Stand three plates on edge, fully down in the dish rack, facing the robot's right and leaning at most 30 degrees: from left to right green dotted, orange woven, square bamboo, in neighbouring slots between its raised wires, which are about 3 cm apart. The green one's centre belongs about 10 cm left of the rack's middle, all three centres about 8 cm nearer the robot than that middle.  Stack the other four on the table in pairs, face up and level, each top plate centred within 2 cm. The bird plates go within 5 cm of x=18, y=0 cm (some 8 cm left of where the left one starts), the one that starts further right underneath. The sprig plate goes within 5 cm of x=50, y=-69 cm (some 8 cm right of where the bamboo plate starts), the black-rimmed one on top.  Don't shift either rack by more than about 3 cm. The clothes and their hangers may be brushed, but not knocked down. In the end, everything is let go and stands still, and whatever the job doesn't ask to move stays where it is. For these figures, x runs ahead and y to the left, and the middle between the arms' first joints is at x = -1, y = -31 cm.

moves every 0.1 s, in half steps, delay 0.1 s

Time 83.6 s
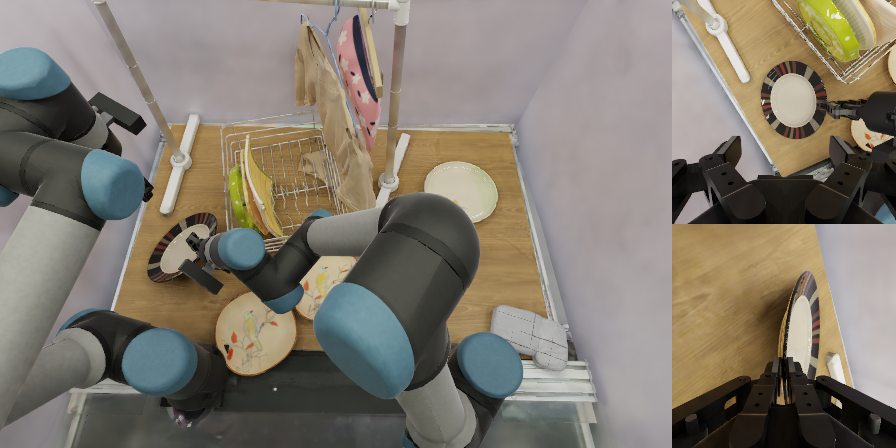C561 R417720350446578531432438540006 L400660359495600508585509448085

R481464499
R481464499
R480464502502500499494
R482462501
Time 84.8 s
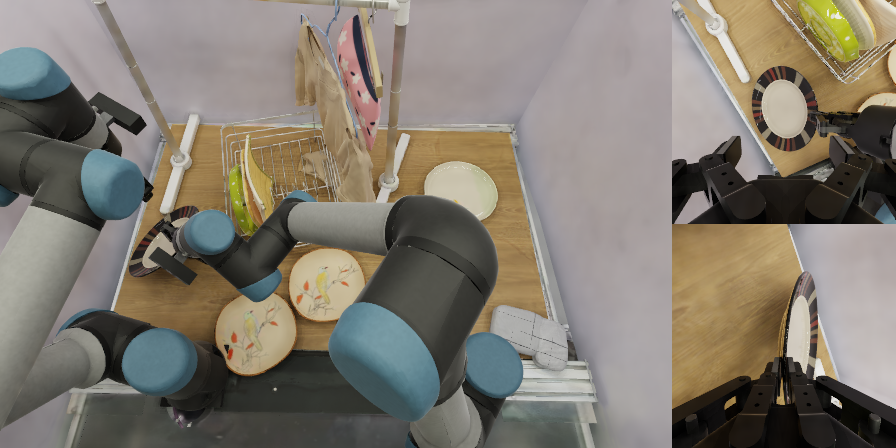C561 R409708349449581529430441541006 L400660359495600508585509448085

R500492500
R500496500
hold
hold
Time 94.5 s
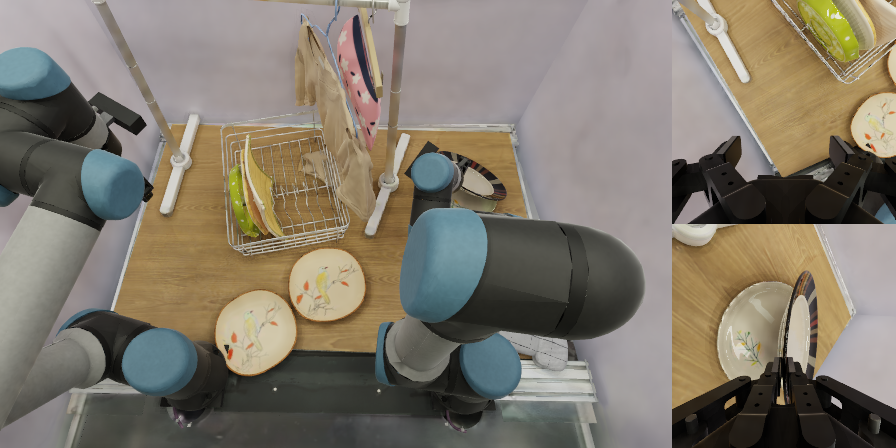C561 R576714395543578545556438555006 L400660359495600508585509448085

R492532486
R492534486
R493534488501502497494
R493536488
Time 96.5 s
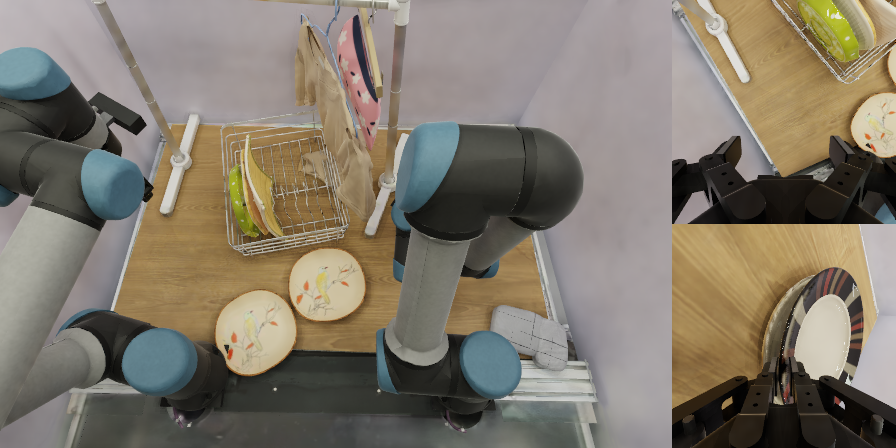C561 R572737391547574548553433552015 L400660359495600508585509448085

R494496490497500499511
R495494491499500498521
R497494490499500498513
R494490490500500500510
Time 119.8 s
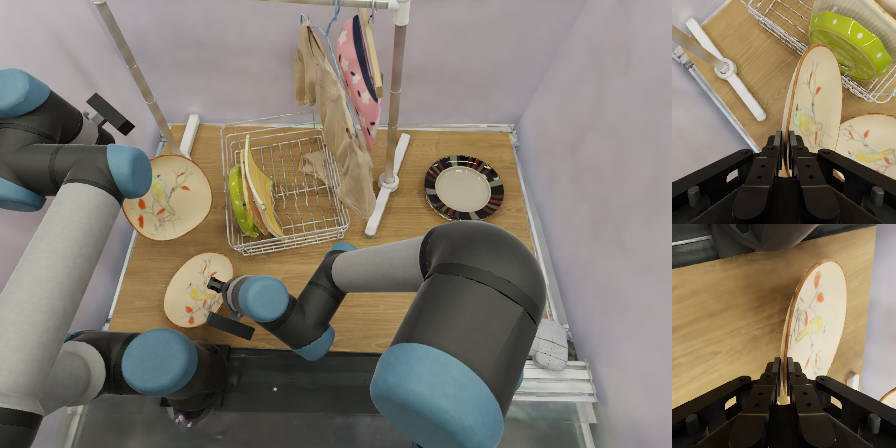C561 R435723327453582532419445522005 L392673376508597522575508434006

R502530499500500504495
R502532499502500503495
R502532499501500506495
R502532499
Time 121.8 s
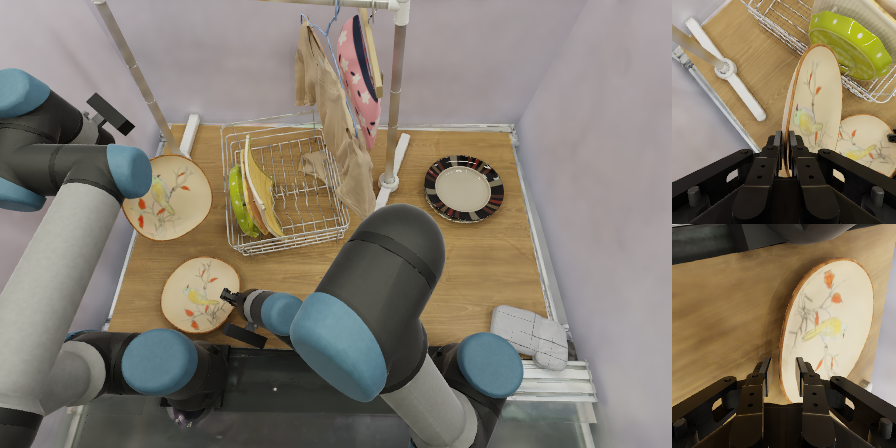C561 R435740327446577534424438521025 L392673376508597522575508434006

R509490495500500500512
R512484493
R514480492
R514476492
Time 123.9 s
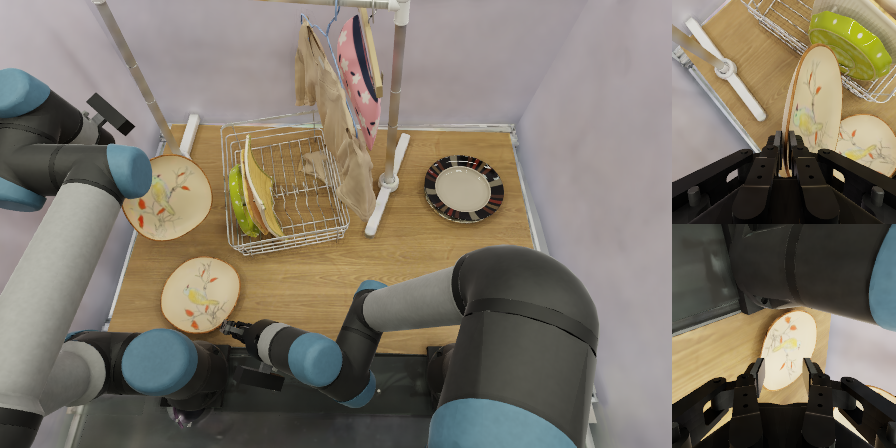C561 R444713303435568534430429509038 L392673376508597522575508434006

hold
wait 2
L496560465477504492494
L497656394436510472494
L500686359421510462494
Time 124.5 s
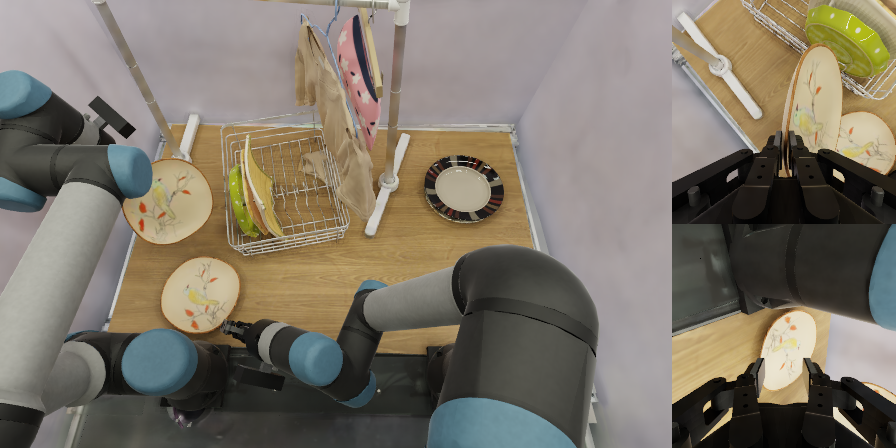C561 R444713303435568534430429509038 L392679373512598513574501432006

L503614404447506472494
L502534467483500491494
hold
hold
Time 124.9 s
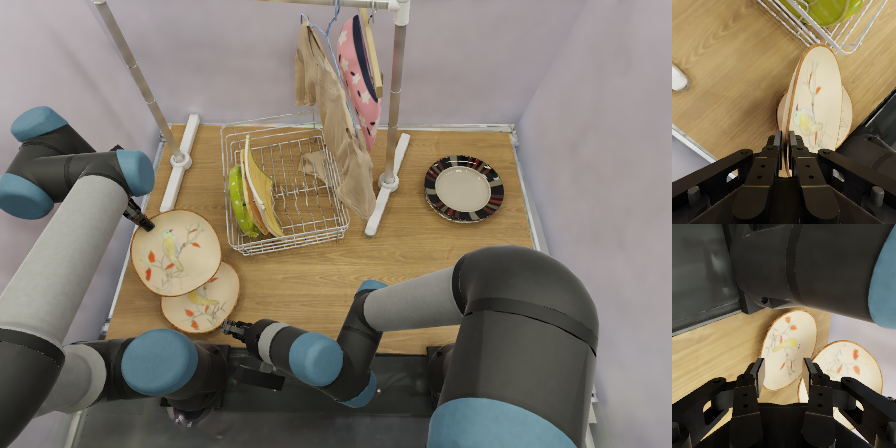C561 R444713303435568534430429509038 L392698358525595485569471434006

hold
hold
L513536474485504486494
L540588429455508457494
L552602410445506444494
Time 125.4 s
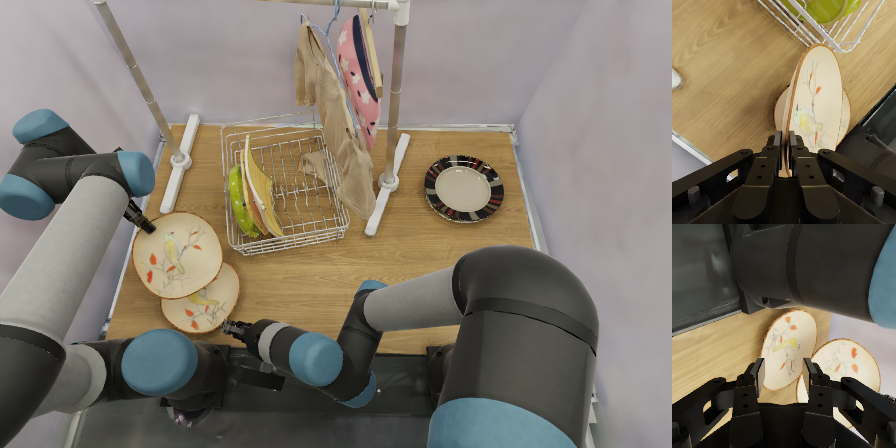C561 R444713303435568534430429509038 L394702355530593479567463435006

L536562443464502461494
L512518481490500487494
hold
hold
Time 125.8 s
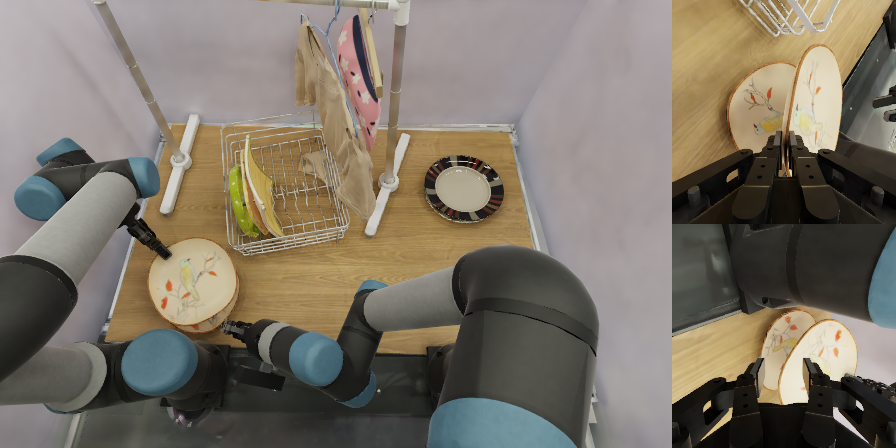C561 R444713303435568534430429509038 L399712346548579461555439444006

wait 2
L500510500
L498518501
L498526501
L497528499498500501494
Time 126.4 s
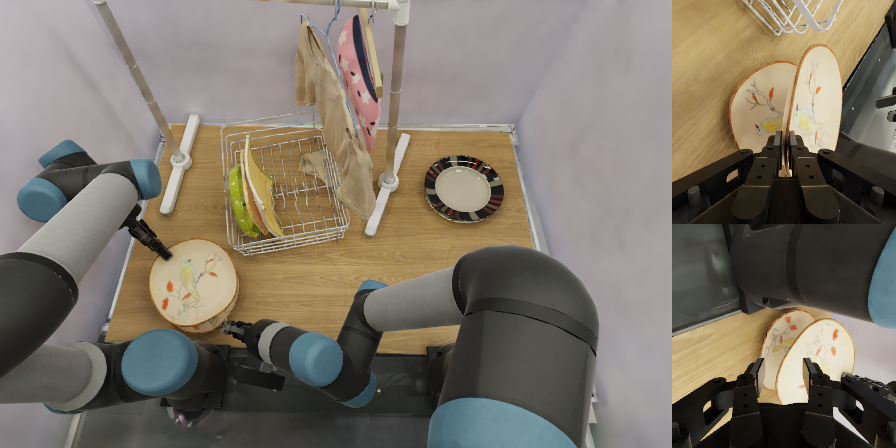C561 R444713303435568534430429509038 L399714346548579461555439443006

L497530499
L497530502
L497530502
L497530502
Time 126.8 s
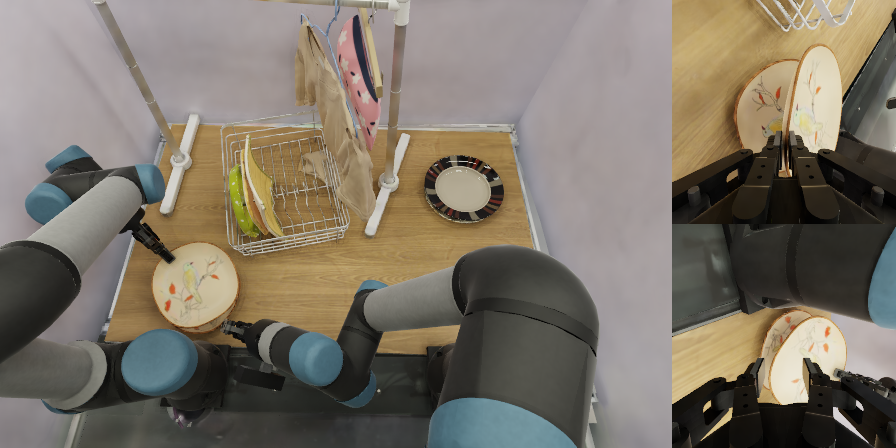C561 R444713303435568534430429509038 L399720347547579461555439444006

L497532499
L498532501
L497532499
L497530499
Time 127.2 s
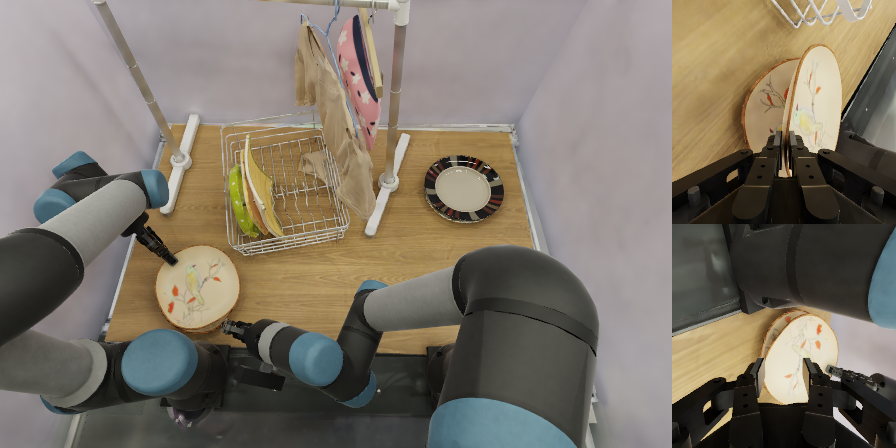C561 R444713303435568534430429509038 L398724347547579461555439444006

L497530499
L498530501
L497528499
L497526499
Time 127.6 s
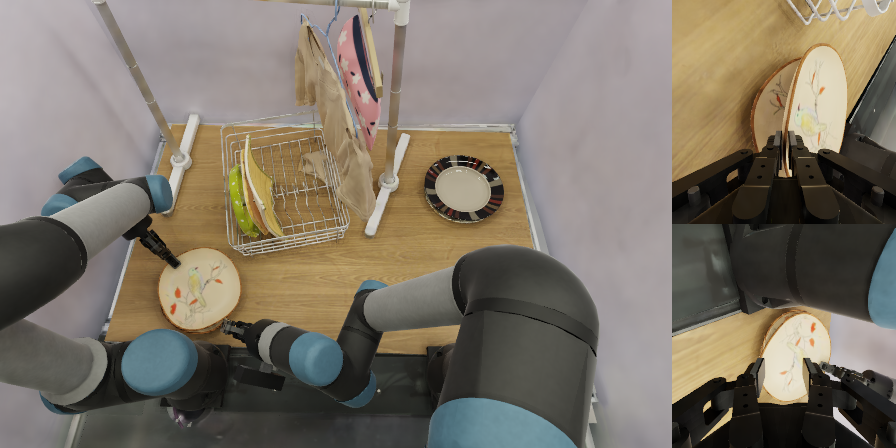C561 R444713303435568534430429509038 L398730347547579461555439444006

L497522499
L497522499
L499518498
L498516497
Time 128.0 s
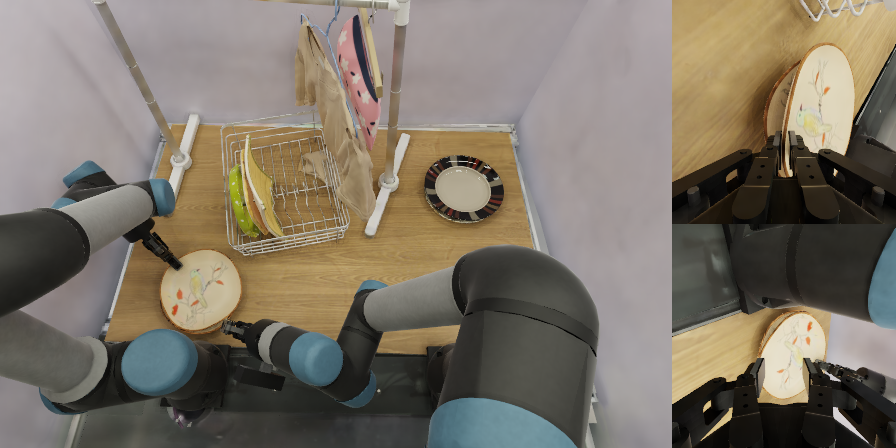C561 R444713303435568534430429509038 L398733348547579461555439444007

L499508498498500501514
L497502499498500501506
L496496500498500501518
L495492503500500500510
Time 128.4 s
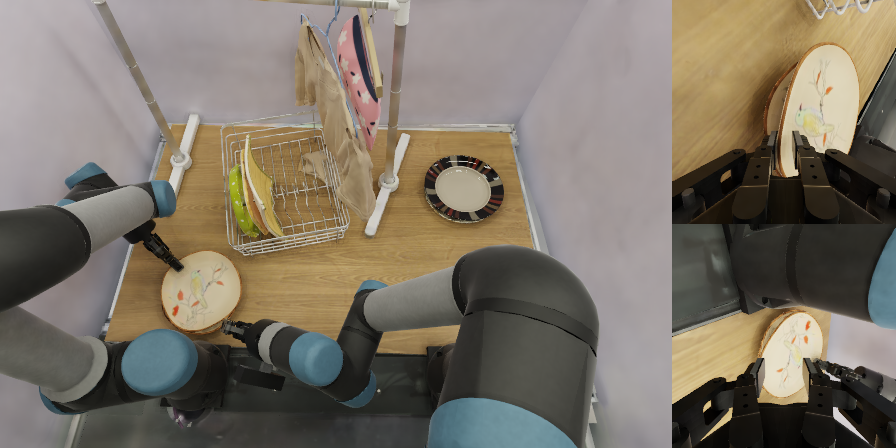C561 R444713303435568534430429509038 L398734347547579460555438444015

L496492505500500500523
L496492505500500500514
L493486508501500502513
L492482509
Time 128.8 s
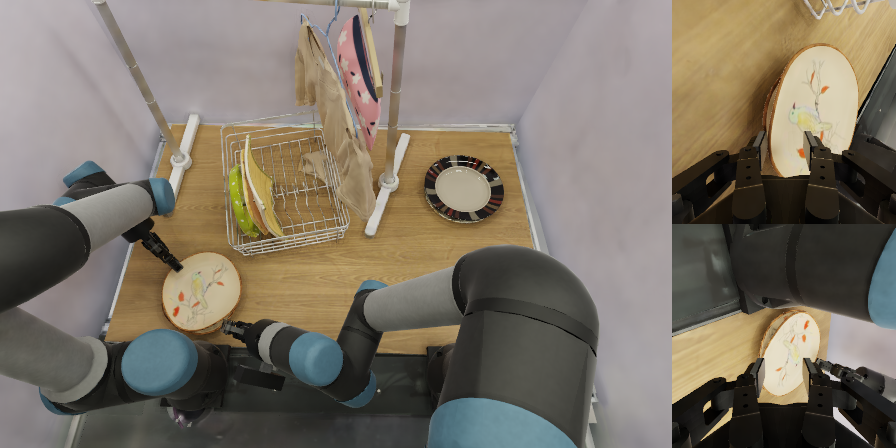C561 R444713303435568534430429509038 L397733348547578460555438444037

L488476511
L488474511
L490468510
L493468508
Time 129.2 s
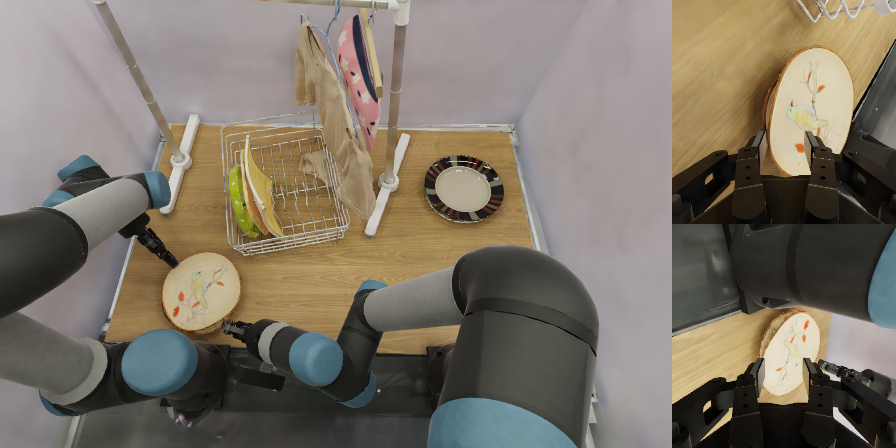C561 R444713303435568534430429509038 L396729349547579460556438444038

L496468505
L498468504
L498466504
L498466504
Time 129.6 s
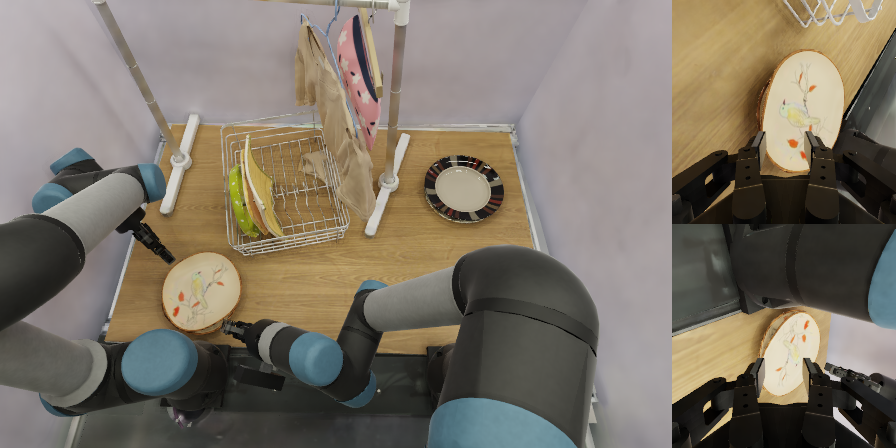C561 R444713303435568534430429509038 L395723349547579460556438444038

L498466504502500499512
L498466504502500499512
L498464504502500499523
L498464504501500502512
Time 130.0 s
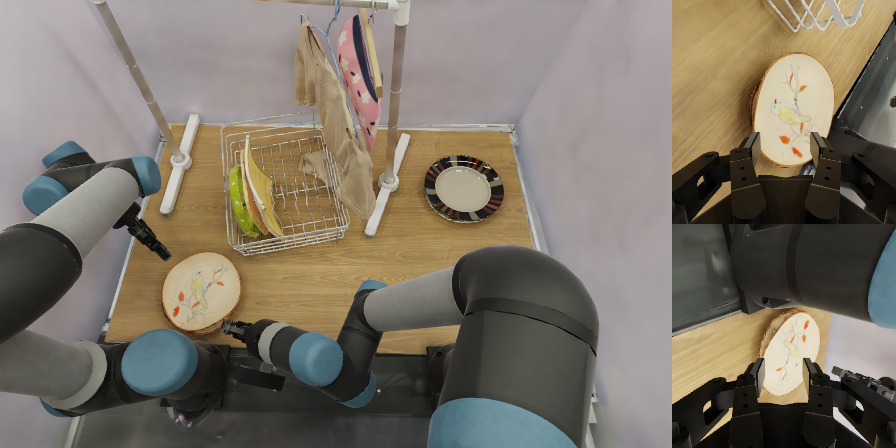C561 R444713303435568534430429509038 L395717349547578460555438444050

L499462503501500502523
L499464503501500502513
L499464503502500499524
L499464503502500499513
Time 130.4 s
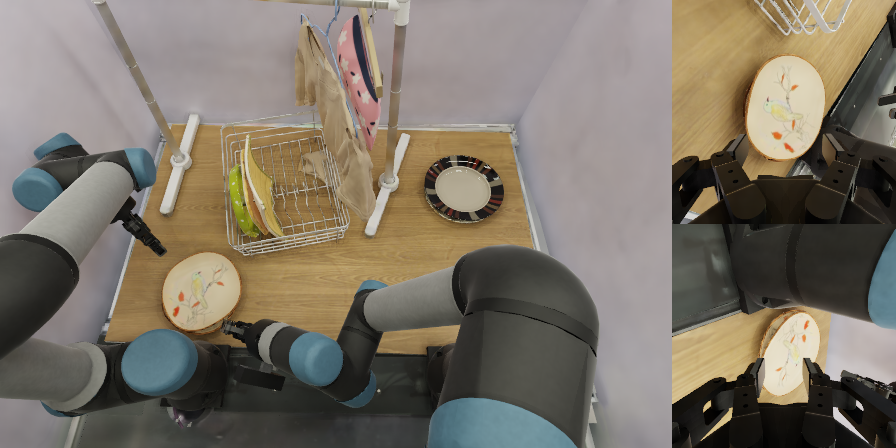C561 R444713303435568534430429509038 L395711349547578460555438444073

L499474503502500499512
L499486503
L498496504
L498498504
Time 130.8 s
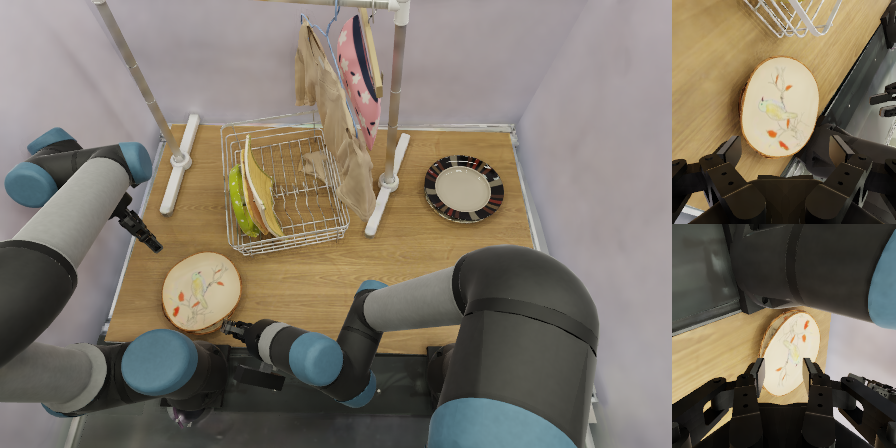C561 R444713303435568534430429509038 L395708349548578460555438444085

L498498504
hold
hold
hold
hold
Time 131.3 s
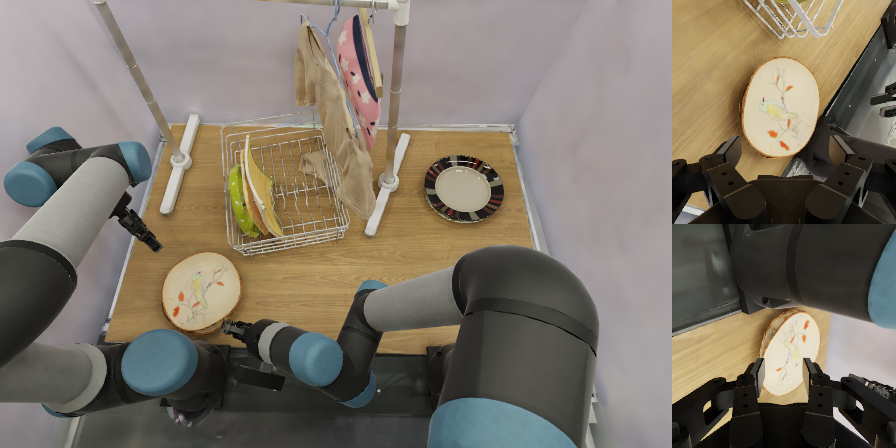C561 R444713303435568534430429509038 L395708350548578460555438444085

hold
hold
hold
hold
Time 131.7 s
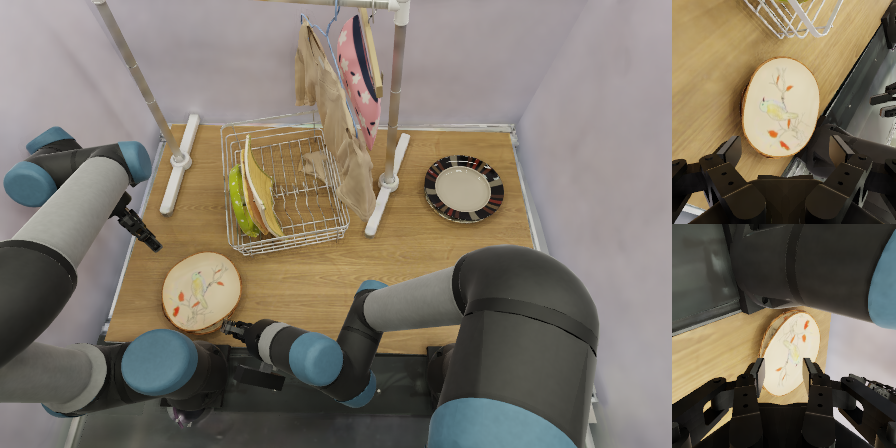C561 R444713303435568534430429509038 L395708350547579460555438444085

hold
hold
hold
hold
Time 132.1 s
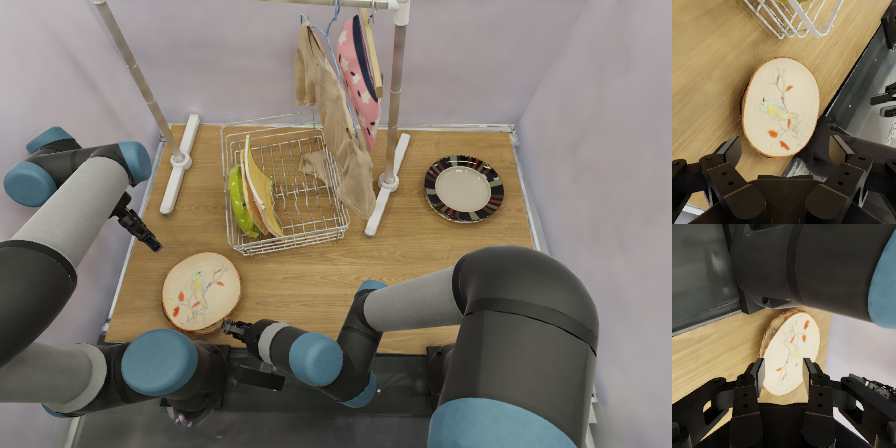C561 R444713303435568534430429509038 L395708350547579460555438444085

done
